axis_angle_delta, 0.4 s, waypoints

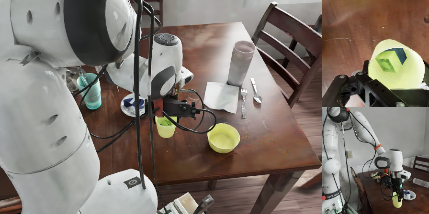R 302 -364 131, 1 -3 -100, 57 82 -2, 76. Camera -212 -9 876, 57 -37 -73, -54 -84 1

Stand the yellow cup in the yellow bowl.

position: -9.0 -14.3 1.3; rotation: 0.81 0.40 0.44 1.8; gripper: 3.6
